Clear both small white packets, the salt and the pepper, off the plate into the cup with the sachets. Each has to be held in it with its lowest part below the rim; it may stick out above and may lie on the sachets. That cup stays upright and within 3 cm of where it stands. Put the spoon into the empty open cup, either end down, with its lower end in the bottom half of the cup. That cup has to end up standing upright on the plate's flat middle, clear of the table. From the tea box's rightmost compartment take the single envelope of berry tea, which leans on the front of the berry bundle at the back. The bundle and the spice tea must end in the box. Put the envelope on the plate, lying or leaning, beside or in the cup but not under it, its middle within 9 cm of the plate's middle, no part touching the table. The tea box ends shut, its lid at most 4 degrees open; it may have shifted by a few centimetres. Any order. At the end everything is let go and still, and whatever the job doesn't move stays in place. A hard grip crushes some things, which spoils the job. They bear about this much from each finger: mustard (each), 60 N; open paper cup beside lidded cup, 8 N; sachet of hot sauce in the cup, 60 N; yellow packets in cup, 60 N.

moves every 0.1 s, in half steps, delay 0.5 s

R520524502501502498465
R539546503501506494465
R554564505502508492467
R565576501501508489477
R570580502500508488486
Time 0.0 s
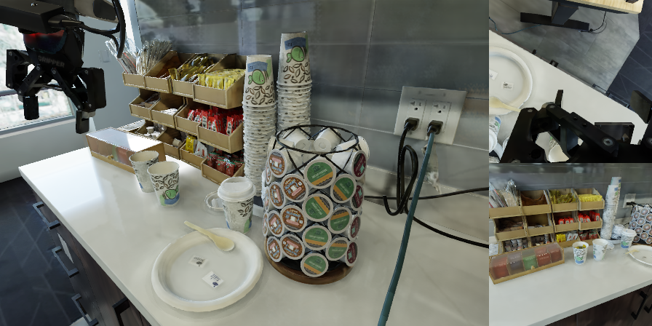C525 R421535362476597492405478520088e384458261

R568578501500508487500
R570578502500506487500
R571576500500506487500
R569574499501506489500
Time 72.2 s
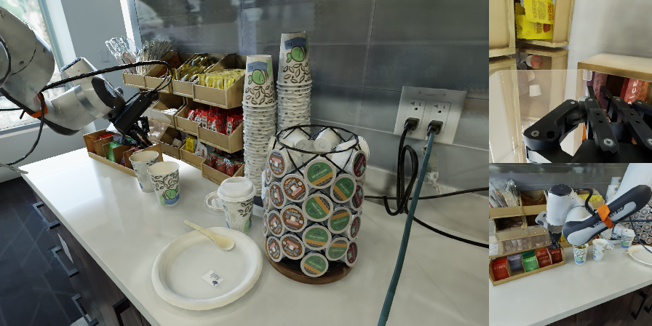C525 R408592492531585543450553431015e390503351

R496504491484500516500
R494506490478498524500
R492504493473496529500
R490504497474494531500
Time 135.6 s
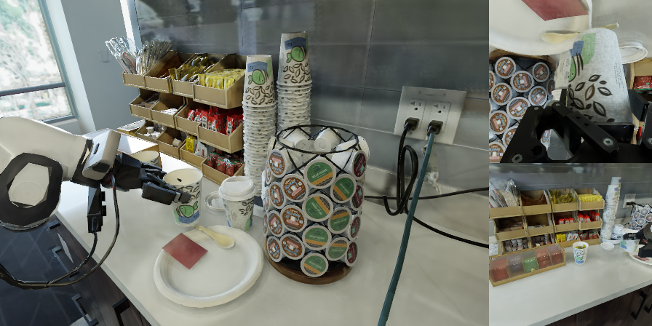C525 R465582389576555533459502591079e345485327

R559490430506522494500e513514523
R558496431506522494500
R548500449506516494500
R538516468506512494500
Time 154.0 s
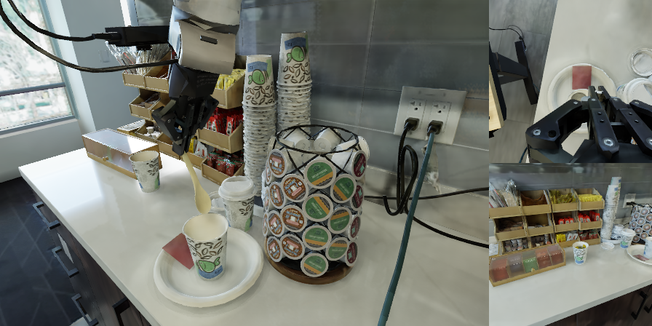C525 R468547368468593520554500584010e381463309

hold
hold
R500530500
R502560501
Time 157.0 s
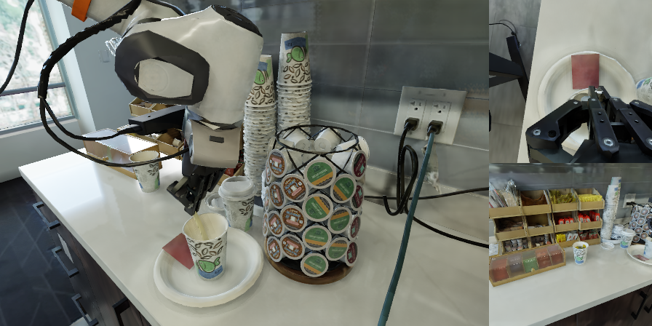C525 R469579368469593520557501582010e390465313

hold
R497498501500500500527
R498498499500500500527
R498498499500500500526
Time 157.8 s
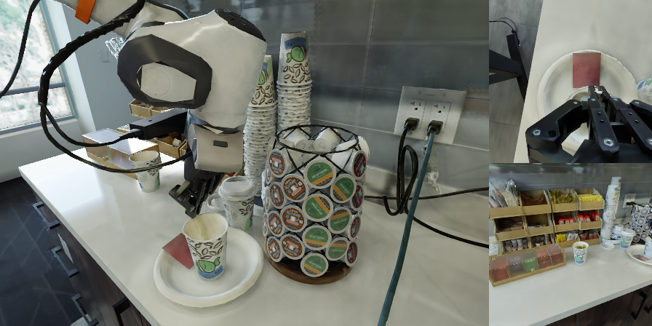C525 R470580368469593521554500584019e390465313

hold
hold
hold
hold
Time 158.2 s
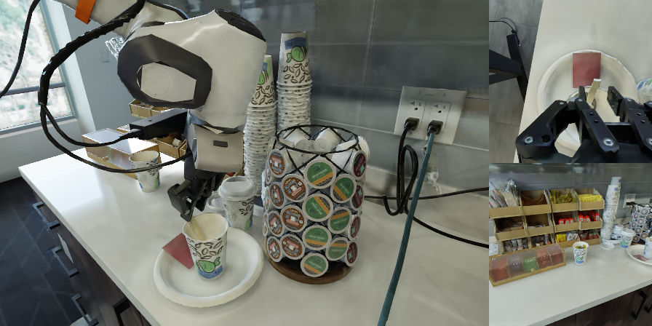C525 R470580368469593521554500584036e390465313

hold
hold
hold
R503478499
R506454497
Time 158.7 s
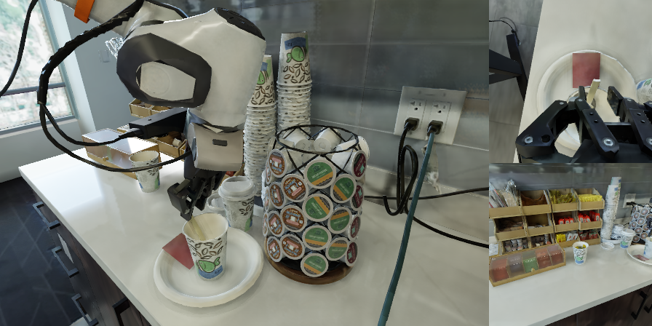C525 R470579368469593521554500584036e390465313

R509410496
R512374495
R509396496
R505432498
R501470498
R499488497495502502500
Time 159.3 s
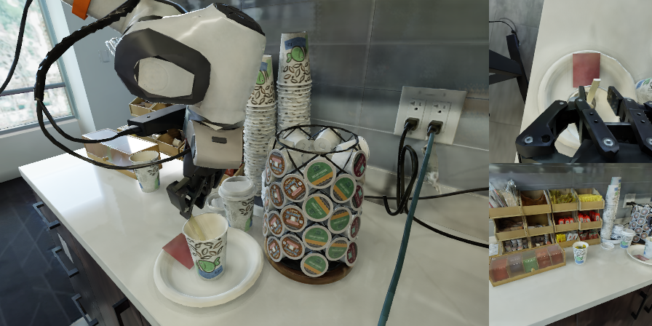C525 R470575367469593521554499584036e389464312

R499492497495502502500
R502492496495502502500
R503492499
R502492501
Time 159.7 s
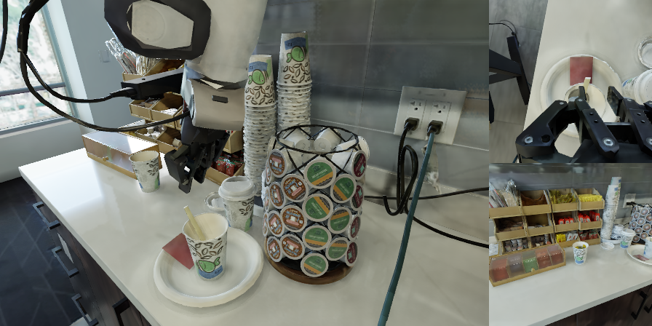C525 R471563367469592523554497584036e386463309

R500494504
R500496504
hold
hold
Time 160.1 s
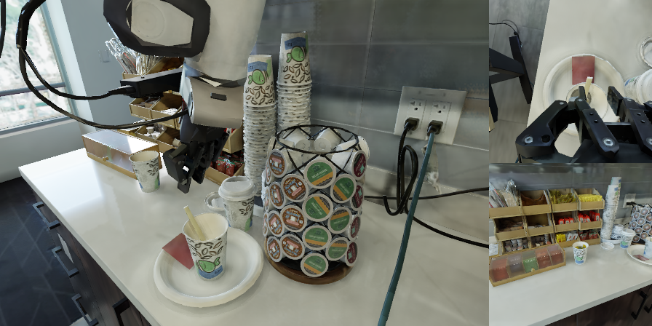C525 R471563366469593521555500584036e386462308

hold
hold
hold
hold
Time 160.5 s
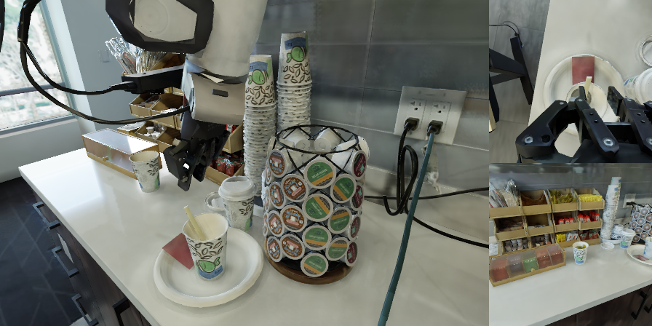C525 R471562366469593521555500584036e387462307

hold
hold
R504502497
hold
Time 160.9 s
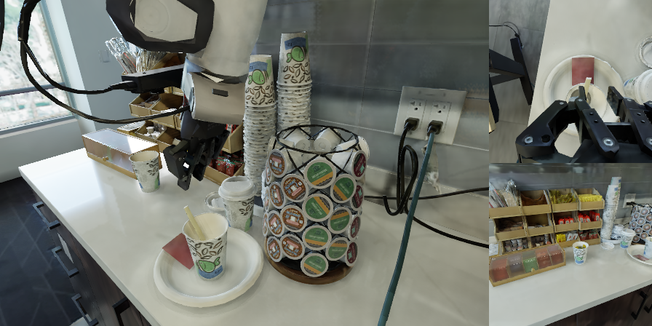C525 R471562367468592521555500584036e388462307

hold
hold
hold
hold
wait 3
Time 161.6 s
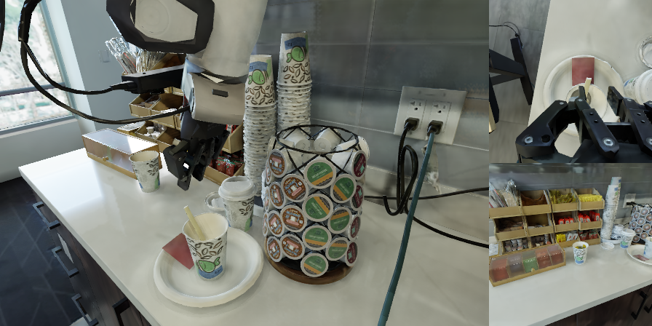C525 R471562367468592521555500584036e388462307

hold
hold
hold
hold
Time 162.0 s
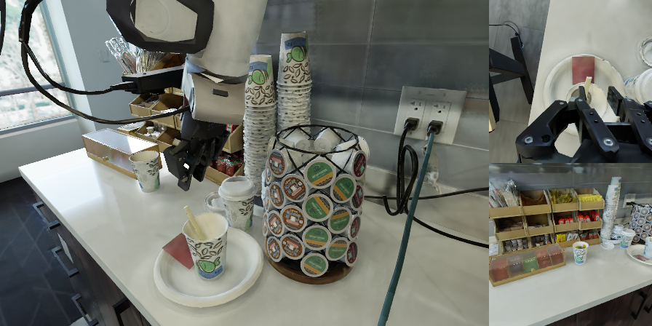C525 R471562366469593521555500584036e387462307

done
